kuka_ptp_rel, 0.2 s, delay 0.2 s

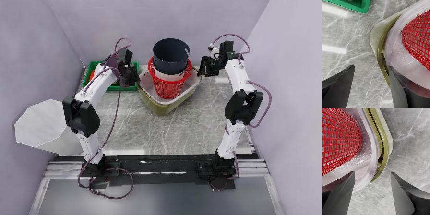R joints -4 121 117 -52 -24 -3, 507 -266 201, 54 39 -74, 23 -92 -32, 61. L joints -20 110 106 -55 -5 -38, 433 147 198, 51 -9 -86, 27 -93 25, 58. Camera -124 7 864, 51 -3 -86, -2 -100 2

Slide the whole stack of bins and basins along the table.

R: GRIP(60.2)
L: PTP_REL {A1 0.05, A2 -0.24, A3 -0.32, A4 0.12, A5 0.21, A6 0.00}
L: GRIP(58.7)
